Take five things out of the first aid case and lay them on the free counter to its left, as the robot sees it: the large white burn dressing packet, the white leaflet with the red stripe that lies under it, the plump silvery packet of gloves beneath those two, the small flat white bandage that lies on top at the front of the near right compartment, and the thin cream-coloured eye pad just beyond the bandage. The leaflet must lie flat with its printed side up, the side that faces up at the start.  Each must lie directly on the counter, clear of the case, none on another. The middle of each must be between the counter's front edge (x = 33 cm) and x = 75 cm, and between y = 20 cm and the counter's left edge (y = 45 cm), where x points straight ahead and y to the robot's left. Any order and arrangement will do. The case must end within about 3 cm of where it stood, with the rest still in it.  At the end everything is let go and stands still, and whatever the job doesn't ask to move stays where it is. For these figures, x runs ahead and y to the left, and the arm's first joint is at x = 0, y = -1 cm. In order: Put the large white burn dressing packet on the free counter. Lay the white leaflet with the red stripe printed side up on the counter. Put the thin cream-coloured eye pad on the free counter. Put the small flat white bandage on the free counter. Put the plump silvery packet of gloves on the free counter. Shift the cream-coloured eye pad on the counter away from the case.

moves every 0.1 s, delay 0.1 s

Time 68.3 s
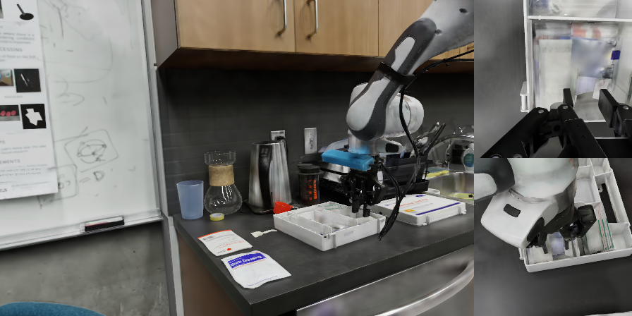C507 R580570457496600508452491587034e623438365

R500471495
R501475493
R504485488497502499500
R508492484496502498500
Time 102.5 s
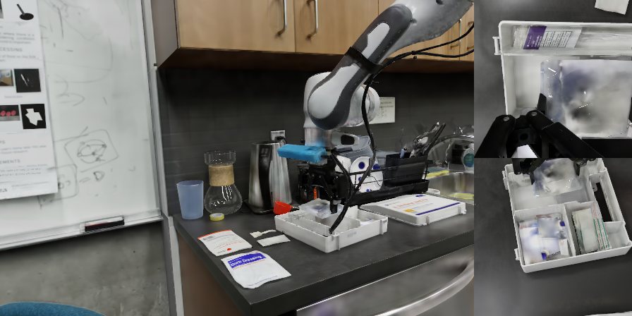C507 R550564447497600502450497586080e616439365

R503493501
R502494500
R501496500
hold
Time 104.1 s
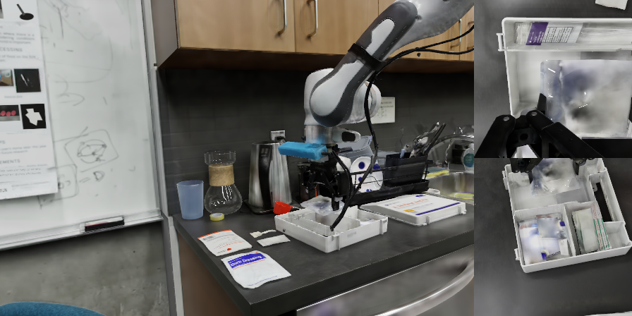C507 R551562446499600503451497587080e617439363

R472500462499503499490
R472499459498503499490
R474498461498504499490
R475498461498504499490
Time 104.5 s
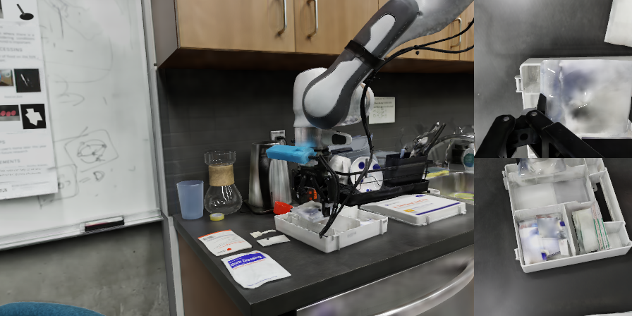C507 R543563437499600502453498588080e616439362

R475497461498504499490
R477498462498504499490
R477504462498504499490
R477510462497505499490
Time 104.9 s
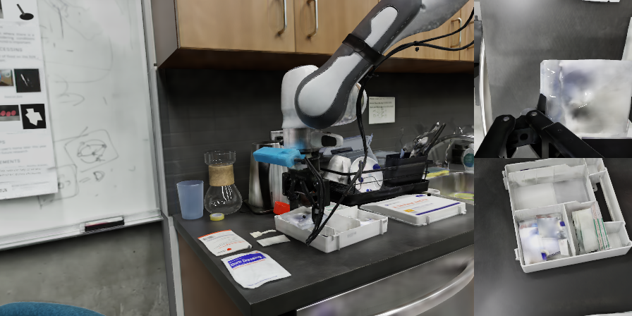C507 R535563426500600501456499590080e615438360

R480513467497504498490
R486522478497504499490
R490528489497504499490
R494532496498504500490
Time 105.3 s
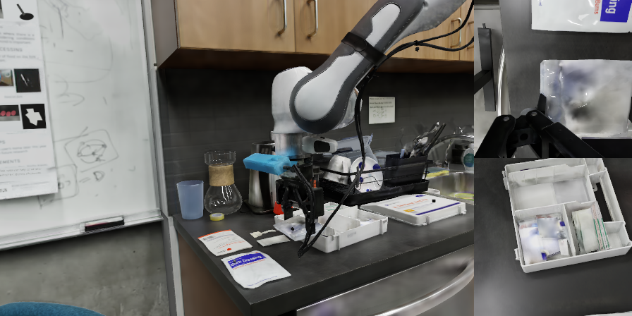C507 R529566415502600499459501591080e612439359

R494531500498503500490
R493527500498503501490
R492519500498503501490
R492515500498502502490
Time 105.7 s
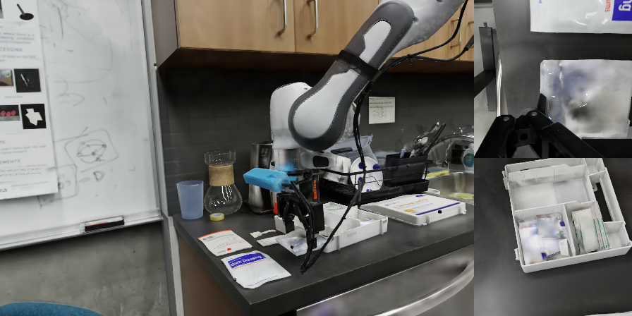C507 R530574414504600499461503592080e608441361

R492513500498502502490
R491512500499502503490
R492513500499502503490
R492514499498502502490
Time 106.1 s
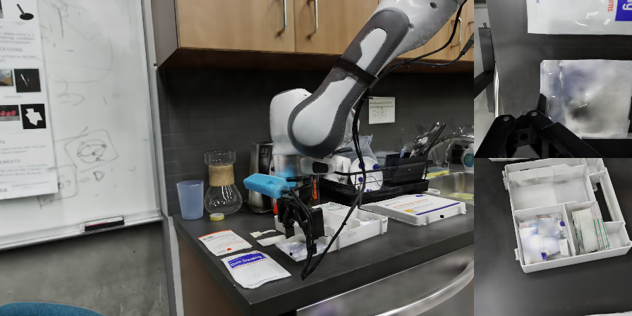C507 R530576415504600499462503592080e606441362

R493515499498502502490
R493512499498501502490
R493509499498501502490
R493506499498501502514
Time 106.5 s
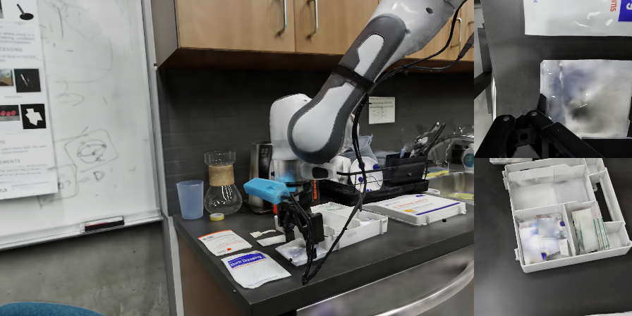C507 R530579415504600498462503592080e605442363

R492504499499501503508
R492504499499501503508
R492504499499501503505
R495504499
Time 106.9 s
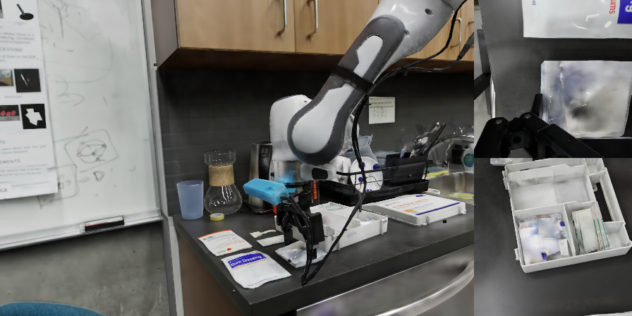C507 R529579414503600498462503593088e604442363

R497504500
R499503501
hold
hold
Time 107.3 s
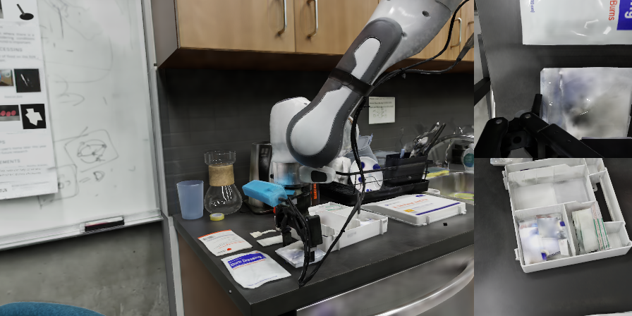C507 R528580414501600497463503593088e604443363

hold
hold
hold
hold
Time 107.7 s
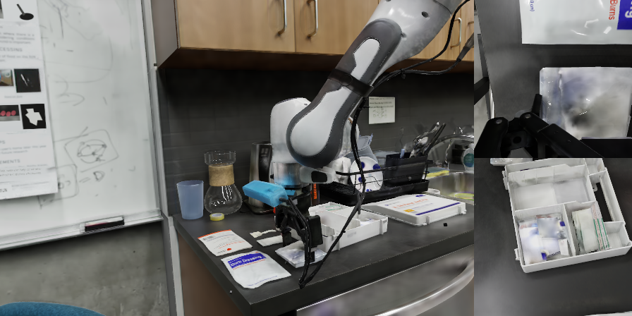C507 R528581414501600497463503593088e604443364

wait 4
R500480500
R500461500
R501443499
R504431498
R506427497
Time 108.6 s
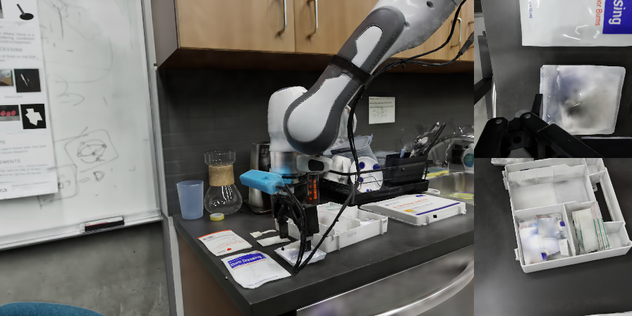C507 R526575415500600498462502593088e606442362

R508428497
R509431497
R509433498500501497500
R509454499500501497500
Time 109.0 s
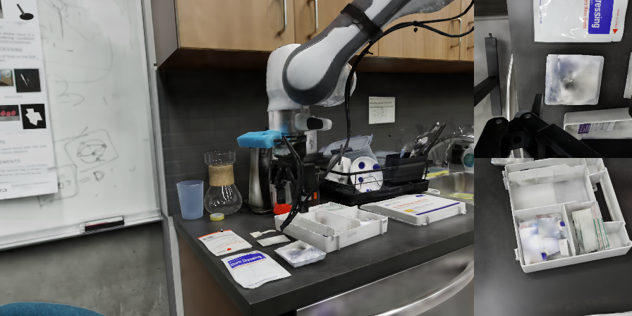C507 R525551414499600497462503592088e617437356

R509474501501501496500
R509491501501501496500
R508501501501501496500
R508502502501501496500
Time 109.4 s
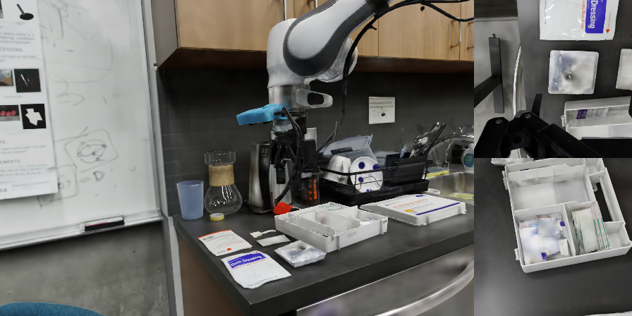C507 R526541414498600496462503592088e621436354

R508502503501501496500
R507502503501502497500
R504501502
hold
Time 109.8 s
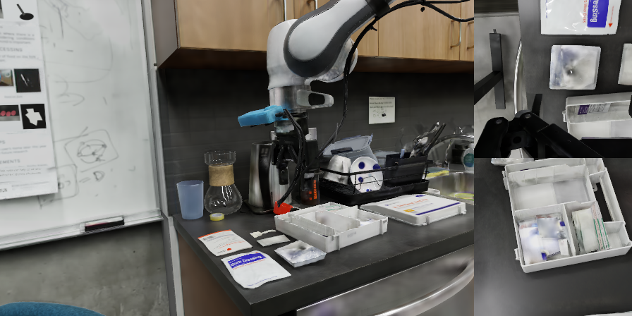C507 R528542414501600497462503592088e621436354

hold
hold
hold
hold
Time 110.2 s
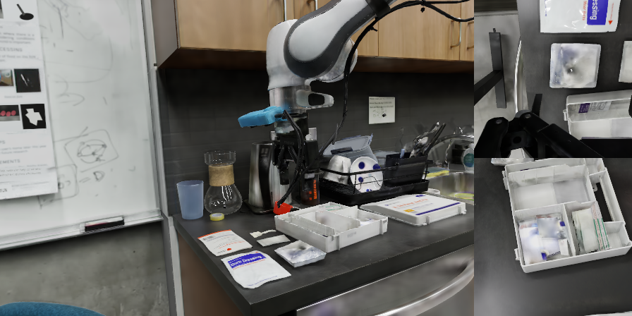C507 R528542414501600497463503593088e621436354

hold
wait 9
R493505513500499500460
R486510525500499500460
R480516536500498500460
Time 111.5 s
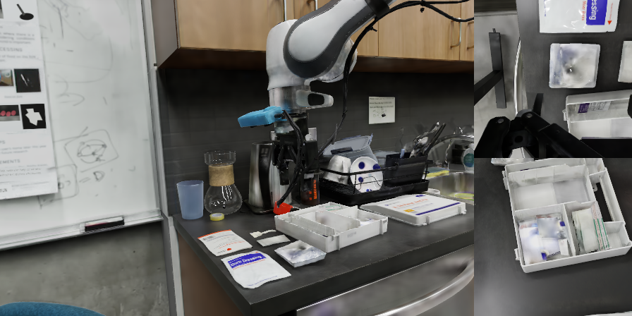C507 R527542415501600497463503593082e620436354

R481516533500498500469
R479518536501497500478
R476518539501497501488
R474518543501497502500
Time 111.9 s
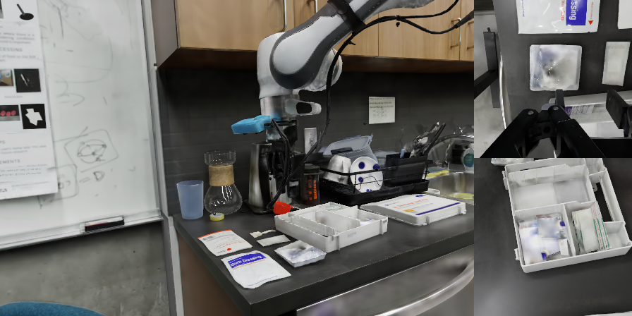C507 R524546423502600497464504593049e614438359

R478514535501497502500
R477515537501497502500
R475516538501497502500
R473517542501497502500
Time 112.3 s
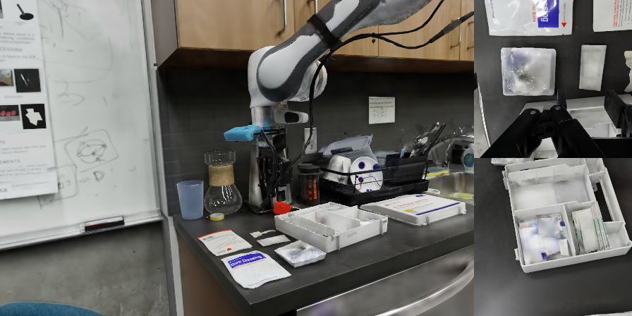C507 R519550433503600498463503593046e606442365

R477514534501497502500
R476517535501497502500
R476519535500497502500
R475519536500497502500
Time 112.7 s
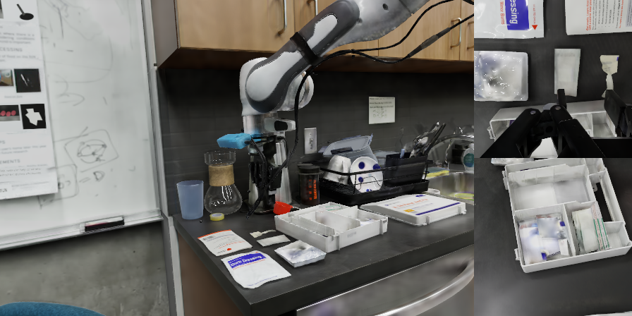C507 R513555443503600499461502592046e599448372

R478517532500497502500
R482519523500497502500
R486520514500497502500
R489519508500497503500
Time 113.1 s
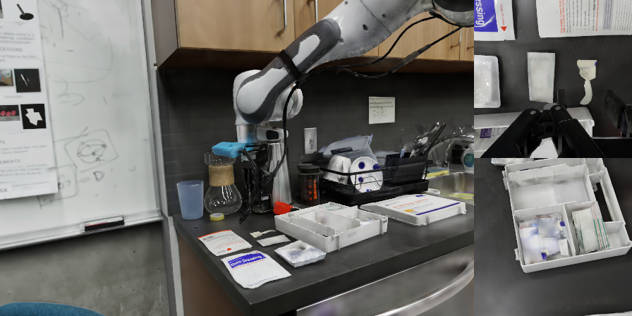C507 R509560451503600500460501592046e593454377

R490516506500498503500
R491513505500498503500
R492510505500498503500
R492509505500498503500
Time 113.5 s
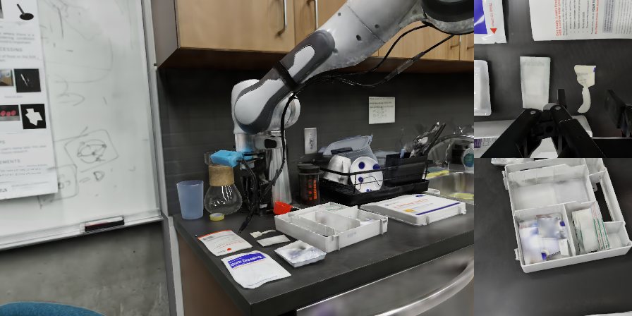C507 R509565452503600500460501591046e591456379

R492509505500498503500
R492510505500498503500
R493508505500498503500
R493506504500498503500
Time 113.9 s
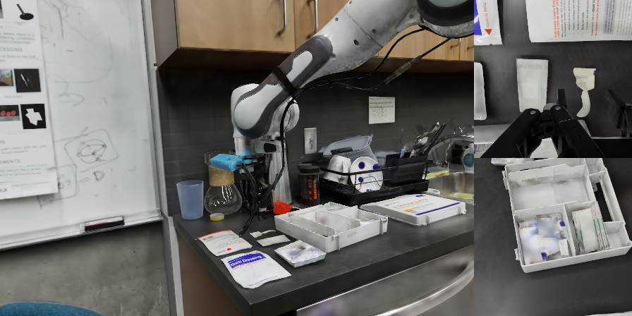C507 R508568453503600500459501591046e590457380

R493503504500498504500
R493501503500498504500
R494500503500499504500
R496500502
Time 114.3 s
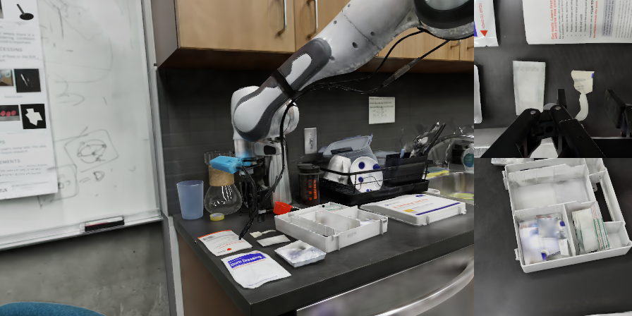C507 R508569453502600500459501591046e589458380

R498500501
hold
hold
hold
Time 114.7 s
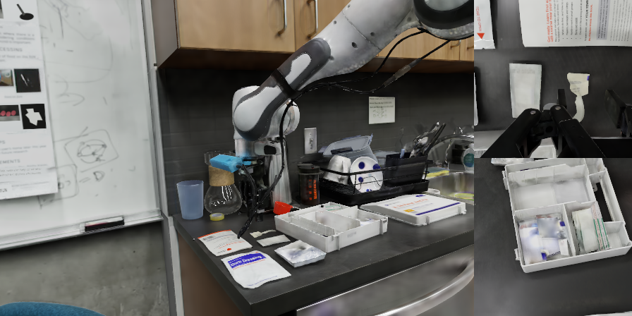C507 R506569454500600500458500591046e589458380

hold
R501509498
R501516498
R501518498
R501519498
R501516498
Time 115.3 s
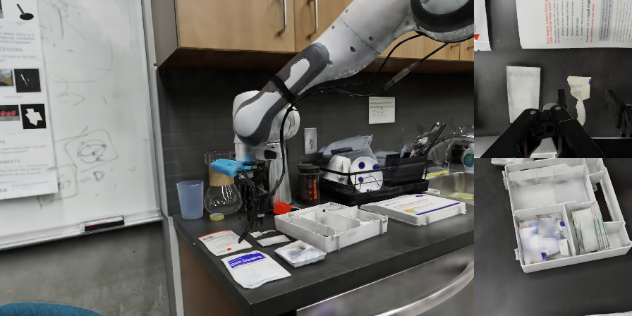C507 R506573454500600500458500591046e588459381

R501513497
R501511497
R501509497
R500508497
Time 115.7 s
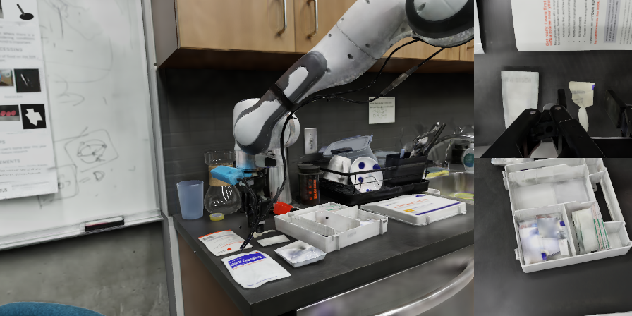C507 R506577454500600500458500591046e587461382

R500507497
R500506497
R501506497
R501504497
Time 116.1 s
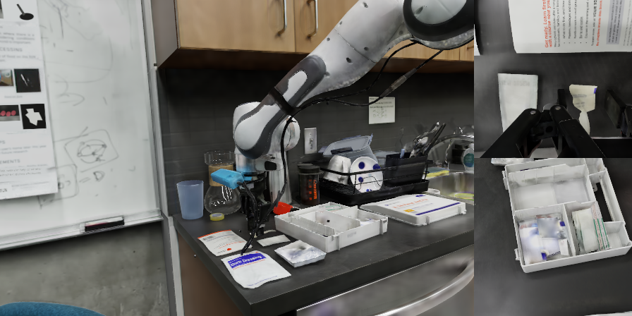C507 R506579454500600500458500591046e586462382

R501502497
R501501497
R501500497
R501500497
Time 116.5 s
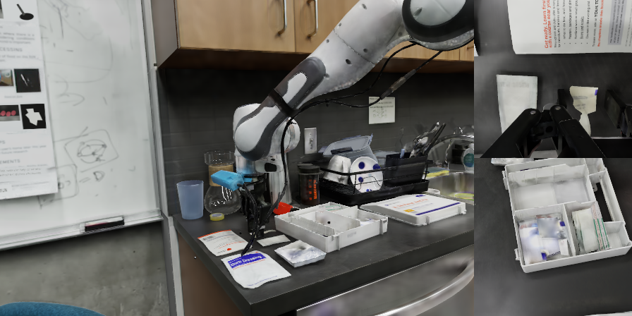C507 R506580454500600500458500591046e586462382

R501499497
R501499498
R501499498
R501499498
R502499498
R502499498
R502499499
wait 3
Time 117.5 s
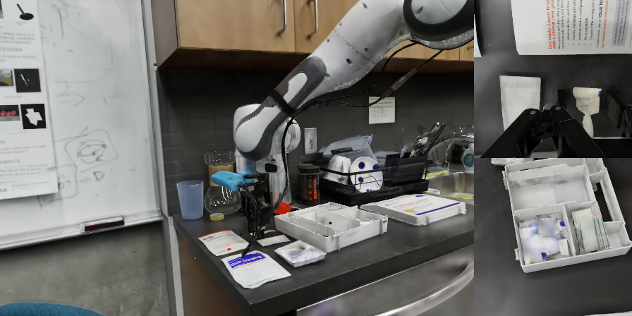C507 R507580453500600500458500591046e586462382

R500499500500500499460
R500499501500500500460
R500499501500500499460
R500500500500500499465
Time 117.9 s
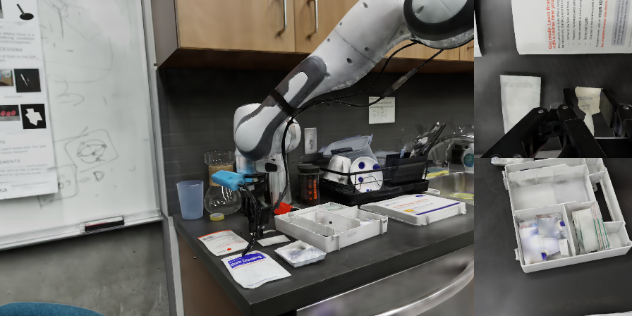C507 R507580453500600500458500591034e587462382

R500500500500500499467
R500500500500500499467
R500500500500500499467
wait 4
R498491502
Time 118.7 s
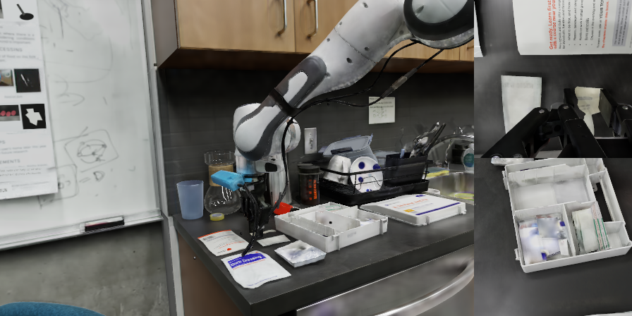C507 R506580453500600500458500591033e586461382

R496481504
R495482505
R496485504
R498491503
